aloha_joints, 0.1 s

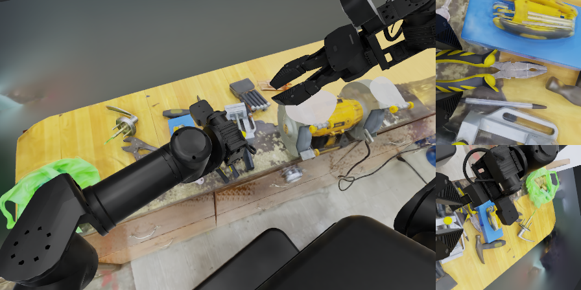R joints 32 -81 -72 -134 -88 73 32, 369 -253 272, 39 57 -72, 82 -57 -1, 36. L joints -87 8 -100 -92 165 6 79, 391 -119 11, 8 -1 -100, -6 -100 0, 59. Camera 167 49 701, 36 -25 -90, -57 -82 0
[-1.518, 0.138, -1.743, -1.608, 2.879, 0.099, 1.375, 0.55, 0.551, -1.406, -1.259, -2.347, -1.540, 1.282, 0.566, 0.33]

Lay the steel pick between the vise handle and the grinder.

[-1.527, 0.143, -1.736, -1.627, 2.881, 0.089, 1.386, 0.36, 0.551, -1.406, -1.259, -2.347, -1.540, 1.282, 0.566, 0.31]
